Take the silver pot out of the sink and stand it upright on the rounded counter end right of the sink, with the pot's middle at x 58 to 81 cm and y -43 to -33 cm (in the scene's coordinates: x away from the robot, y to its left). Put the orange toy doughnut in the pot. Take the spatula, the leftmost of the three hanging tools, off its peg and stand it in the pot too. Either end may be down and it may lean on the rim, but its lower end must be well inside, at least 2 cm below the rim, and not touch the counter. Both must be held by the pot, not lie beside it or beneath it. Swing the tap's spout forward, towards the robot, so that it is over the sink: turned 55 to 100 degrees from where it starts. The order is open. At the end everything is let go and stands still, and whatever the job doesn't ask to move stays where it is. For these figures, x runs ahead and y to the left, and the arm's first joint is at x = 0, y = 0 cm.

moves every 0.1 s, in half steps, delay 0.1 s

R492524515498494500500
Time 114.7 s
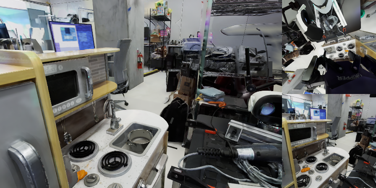C519 R545485337501598521432516429085e659426286

R484550531498490500500
R476570545497484497500
R481560543497486497500
R480562546497484497492
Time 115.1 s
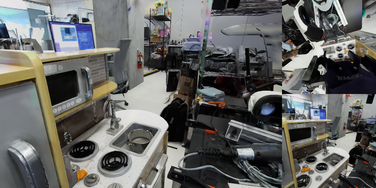C519 R543491340500598520434516426085e658424287

R476564552499482498492
R475572558499480498494
R481556549499484498500
R481560551499484496500
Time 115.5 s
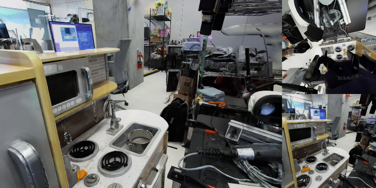C519 R540501346499598519440515421076e652420290

R478562554499482498500
R474572560499480498500
R481558549499484498500
R481562551497484495492
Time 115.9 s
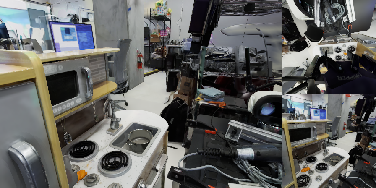C519 R537510352499598518446514417076e645415294

R476564552497482495492
R473572559499480498494
R479560550499484498500
R479564550497484495500
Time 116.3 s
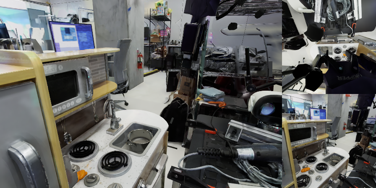C519 R534520358499599516452514413068e636410300

R478566554497482495500
R472572561499480498500
R475556551499484498500
R472560555499482498492
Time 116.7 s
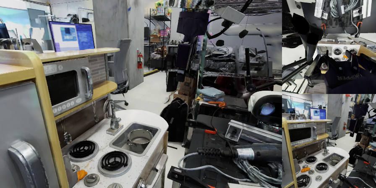C519 R531530363498599515459513410068e625407307

R469562558499480498492
R465570565499480496495
R471556557499484496500
R469562558497484495500
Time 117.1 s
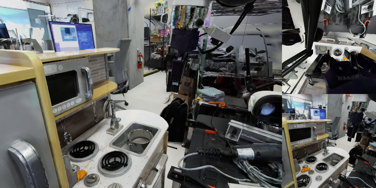C519 R528541369498599513467512406060e613406315

R466566561499482498500
R464574567499478498500
R471560559499482498500
R471564559499482496492
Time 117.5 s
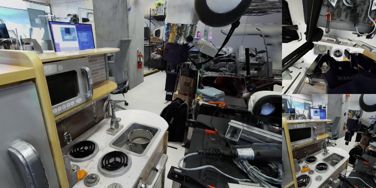C519 R525549374498599511473510404060e603407323

R468568562499482498492
R464574567499480498494
R471560559500482498500
R468566560499482498500
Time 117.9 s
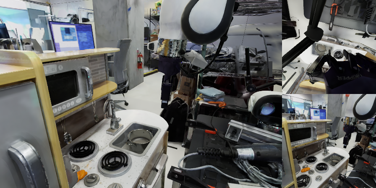C519 R522558380499600510481509402052e592411331

R466570561499482498500
R463576565499480498500
R469562556500484500500
R467566558500484500492
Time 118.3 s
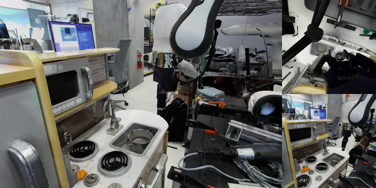C519 R519568387500600508488508401052e583417339

R465570557498482500492
R461576562498480500494
R466562553498482500500
R464568553498484500500
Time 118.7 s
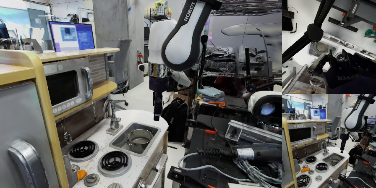C519 R516577393500600507495507400044e576424347

R462572552498482501500
R457580557500482502500
R463566548500484502500
R461572546500486502495
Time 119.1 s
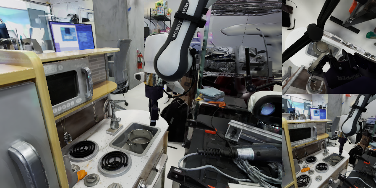C519 R513587399501600506502506400044e570432354

R458576543500486502495
R456580544500486502500
R461568540500488502500
R462564534501492502500
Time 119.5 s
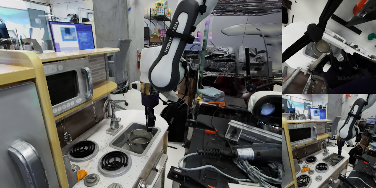C519 R509599403501600504507504400039e565442361

R464556528501494502500
R467550525501494502500
R470542521
R472536520
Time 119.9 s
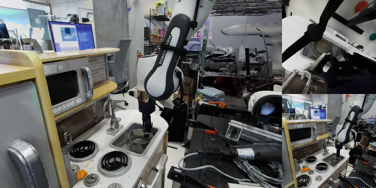C519 R506606405501600504508504400039e562449364

R475528518
R477524517
R477520517
R478520515
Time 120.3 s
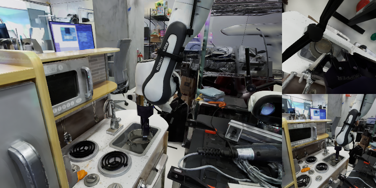C519 R505610406501600504508504400039e560453365

R478520515
R480516513
R482512512
R484506513
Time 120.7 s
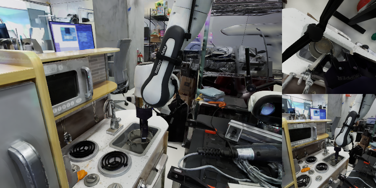C519 R504612406501600504508504400039e560456366

R487502511
R487500511
R487500511
R489502510
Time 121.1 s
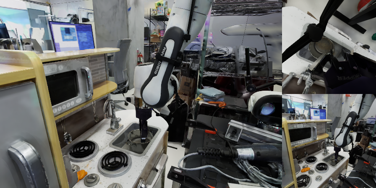C519 R503613407500600504508504400039e559456366

R492502506
R497502503
hold
hold
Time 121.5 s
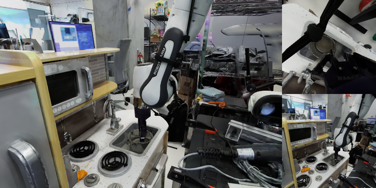C519 R502613408500600505510505401039e559457366

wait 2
R498520500
R496536499
R496538499
R496544501
R495540503
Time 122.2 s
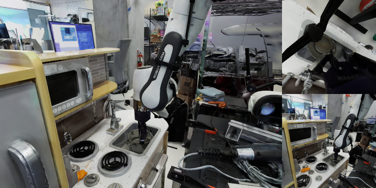C519 R502616407500600504510504401039e558460367

R495536505
R497526505
R496522507
R498518508
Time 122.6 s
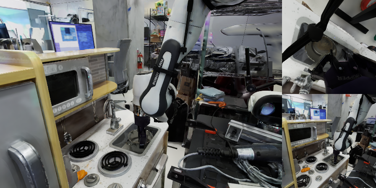C519 R501622407500600504510504401039e557465368

R498518508
R500520506
R500518506
R500516506
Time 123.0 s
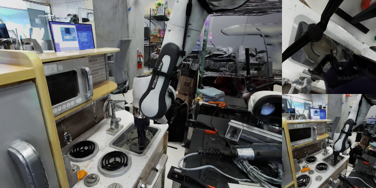C519 R501624407500600504510504401039e557467368

R500512506
R500506506
R502504507
R502502507502502499462
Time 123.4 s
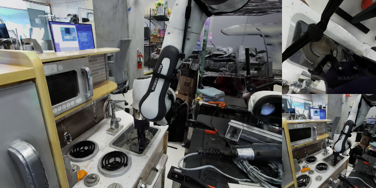C519 R501626407499600504510504401039e556468368

R503502505502502499462
R503502505502502499465
R503500505502502499474
R501500502502502499484
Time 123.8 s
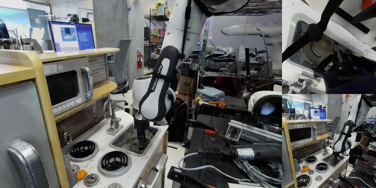C519 R501626408500600504510504401012e556469368

R502500500500502500493
R503502497500502500494
R503502497500502500494
R503502497498502500494
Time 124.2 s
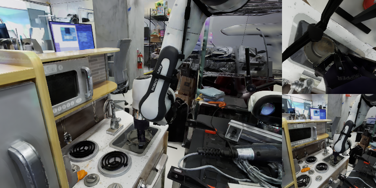C519 R501626409500600505510505401007e556469368

R505502497
R505502497
R505502497
R505502497
R505502497
R505502497
R505502497
R505502497
R505502497
R503502497
R503502497
R503502495
R503502495
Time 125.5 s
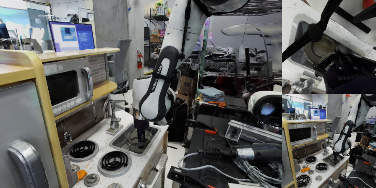C519 R501626409499600505509505401006e556468368

R503502495
R503502495
R503502495
R503502495
R503466497
R503428497
R503394497
R498362500
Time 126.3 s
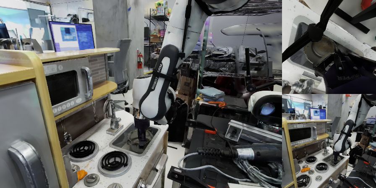C519 R502624408501600504509504400006e557466368

R495344519504504501494
R497342534506510501494
R503376561505524503494
R507412578503534503494
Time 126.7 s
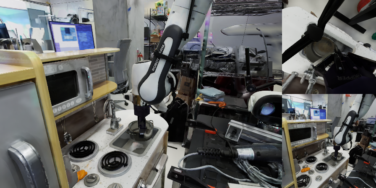C519 R502609411502600504506504400006e561456367

R505446567503532505494
R501464579503536505494
R492472589505540505494
R482472580505532505494
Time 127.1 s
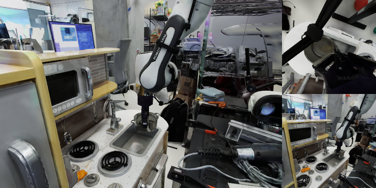C519 R507603421503600502486503401006e565452369

R479476592505534503494
R479478600505538503494
R477480589507532504494
R477482597507536504494
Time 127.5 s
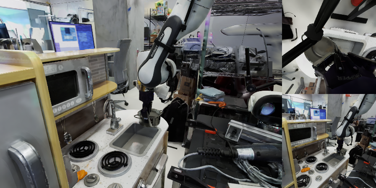C519 R509602431504600502470503405006e566455371

R480482604507540506494
R477480591507532506494
R477484597507532506494
R478488594507532504494
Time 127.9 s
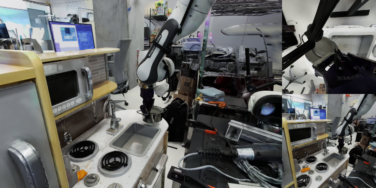C519 R511602441505600502454504411006e566459374

R476490593507532504494
R471488573507522504494
R467498556507514504494
R467506541507508506494
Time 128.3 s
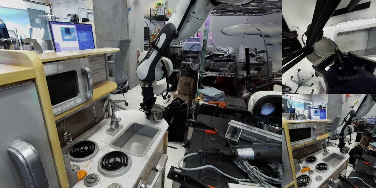C519 R512604449505600501443504418006e566464376

R467508533507506506494
R469508533507506506494
R469502533507504504494
R468496535507504506494
